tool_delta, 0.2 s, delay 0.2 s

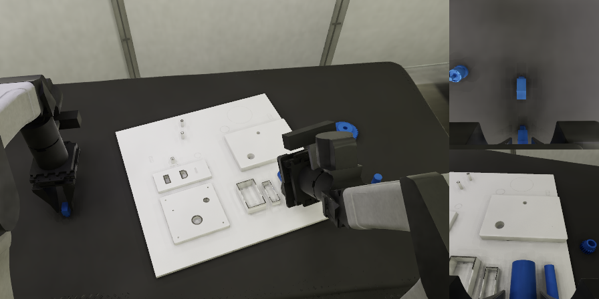R 135 686 504, -31 58 76, 93 0 37, 43. L -321 683 461, 1 100 -4, 99 0 13, 25. Camera 711, -1 75 66, 100 1 0

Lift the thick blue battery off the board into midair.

R500500500500500500499 L508500481501507500499
